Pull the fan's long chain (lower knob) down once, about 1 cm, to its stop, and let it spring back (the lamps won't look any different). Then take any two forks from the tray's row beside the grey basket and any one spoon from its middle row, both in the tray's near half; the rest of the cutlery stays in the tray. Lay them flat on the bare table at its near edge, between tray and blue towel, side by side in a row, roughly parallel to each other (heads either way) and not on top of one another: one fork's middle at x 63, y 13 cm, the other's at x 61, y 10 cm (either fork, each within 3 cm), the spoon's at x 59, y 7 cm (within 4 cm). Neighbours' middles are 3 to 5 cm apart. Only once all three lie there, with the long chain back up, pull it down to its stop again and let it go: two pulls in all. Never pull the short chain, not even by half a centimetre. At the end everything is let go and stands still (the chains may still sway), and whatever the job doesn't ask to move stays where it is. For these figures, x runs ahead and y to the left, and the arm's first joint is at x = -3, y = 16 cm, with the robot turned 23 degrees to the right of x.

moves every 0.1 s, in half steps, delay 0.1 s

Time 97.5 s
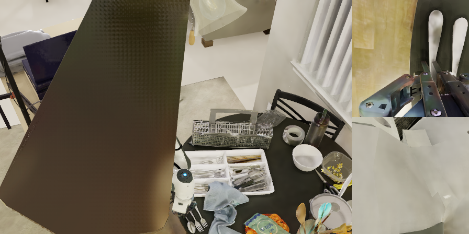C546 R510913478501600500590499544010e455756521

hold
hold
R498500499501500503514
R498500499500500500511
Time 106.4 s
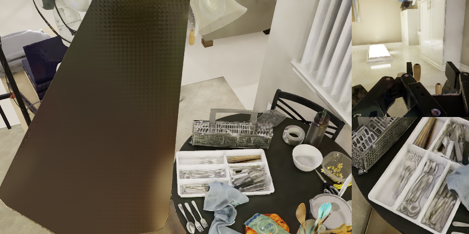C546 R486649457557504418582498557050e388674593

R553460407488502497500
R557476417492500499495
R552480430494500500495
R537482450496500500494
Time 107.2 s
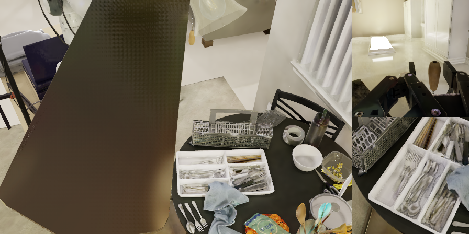C546 R495645441557501418582499557029e398672580

R504494501496500500472
R504496501497500501484
R504496501497500501485
R506496502497500501485
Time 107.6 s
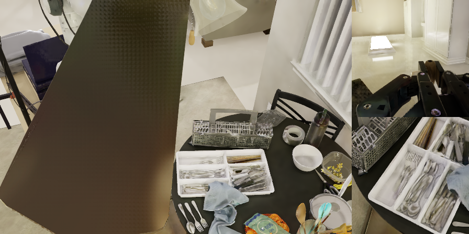C546 R495645441557501418582500557016e398672580

R506496502
R506496502
R504496501
R502496501
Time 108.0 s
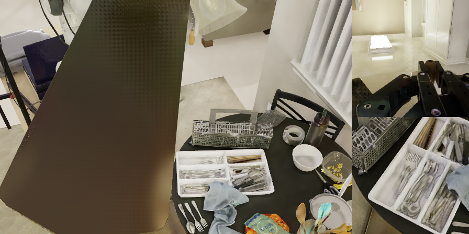C546 R495645441556501417583500556016e399672580

R502518501
R501540503
R499562502
R497586503
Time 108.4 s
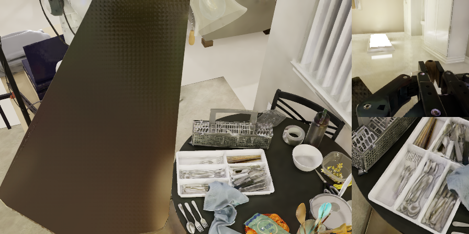C546 R496645441557498418582500557016e400672579

R495606502
R493618501507502503490
R492600503509502506490
R492602499514502508490
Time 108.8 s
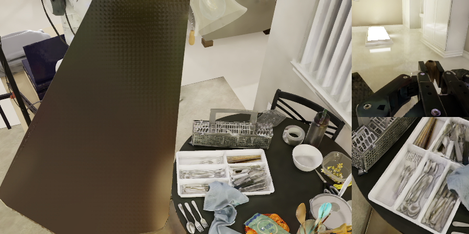C546 R496648442558492419582501558016e401672579

R493602495518502509490
R493602495518502509490
R493602495518502509490
R493602495518502509490
R493602495518502509490
R493602495518502509490
R493548495518502509534
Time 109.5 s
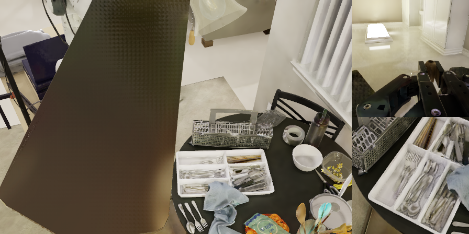C546 R496648442558491419582501558016e401672579

R493494495518502509534
R485496505518504509536
R477494521515502506526
R453508559509502504519
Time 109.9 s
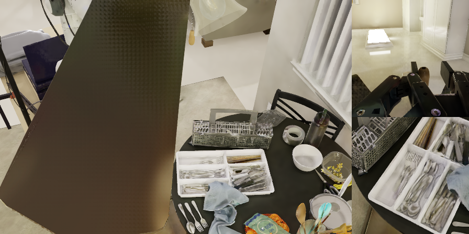C546 R497646442557496418582501557049e399672580

R429526590510502502507
R416540606510502502507
R409550614512502503500
R420552597512502503500
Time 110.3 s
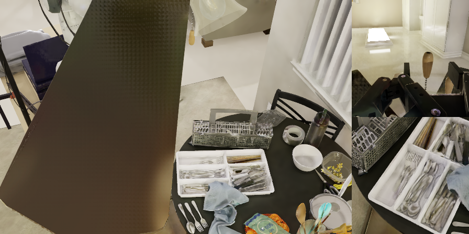C546 R490645452558495418582502558058e394672588

R434552577512502503500
R452548550512502503500
R467542530510502502500
R476536516510502502500
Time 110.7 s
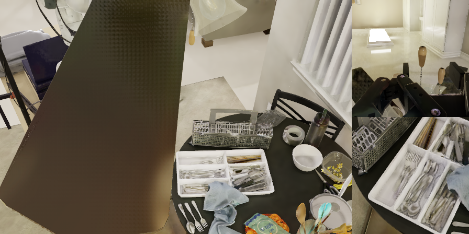C546 R485647460557496418582502557059e388674597

R478532511510502502500
R480530511508502501500
R480528511508502501500
R480524511508502501500
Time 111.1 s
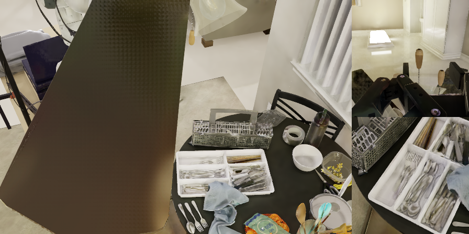C546 R484649460557498418582501557059e387675598

R483516510
R489508511
R497502507
hold
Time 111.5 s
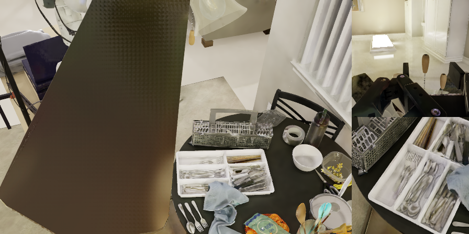C546 R481651462556500417583500556059e386675600

R505500498
R505498493
R505498493
R505498493
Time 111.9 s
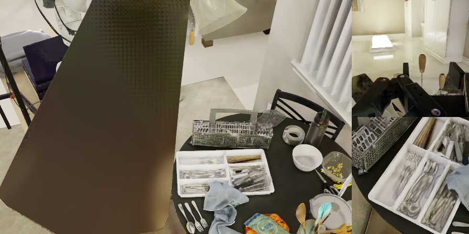C546 R482651462556500417583500556059e385676601

R505498493
R505498493
R505498493
R505498493
R505496493
R504496495
R501492496
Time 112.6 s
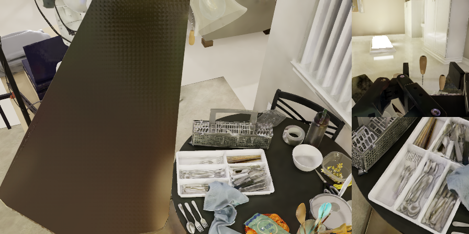C546 R482652462556501417583500556059e385676600

R501492498
R501492498
R501496498
hold
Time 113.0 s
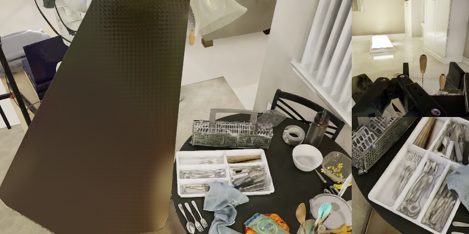C546 R482651461556500417583500556059e386675600

hold
hold
hold
hold
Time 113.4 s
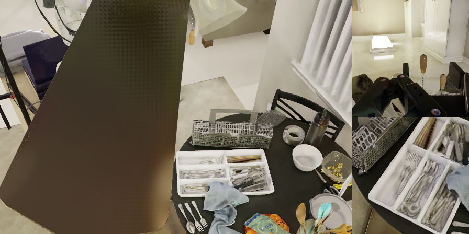C546 R482651461556501417583500556059e386675600

hold
hold
hold
hold
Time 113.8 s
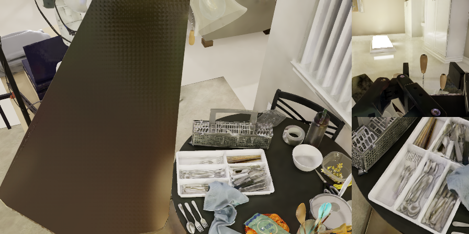C546 R482651461556500417583500556059e386675600

hold
hold
hold
hold
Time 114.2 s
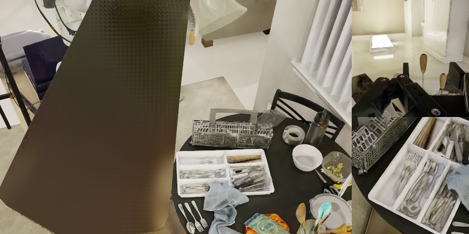C546 R482651461556500417583500556059e386675600

done
